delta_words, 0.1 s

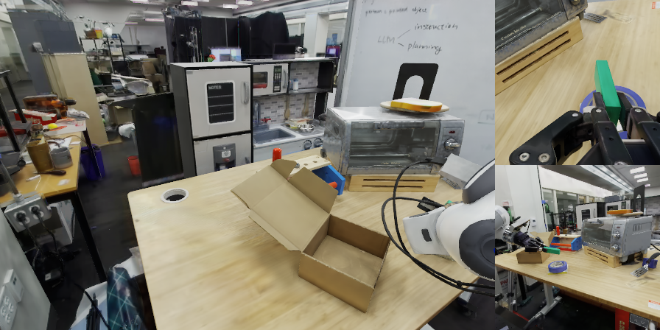R 457 349 455, 53 42 74, 73 21 -65, 15. Camera 475, 0 44 90, 100 0 0

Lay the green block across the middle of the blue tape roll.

R right 16 down 21 away 7 tipaway 1 ccw 10 tipright 12 close 15
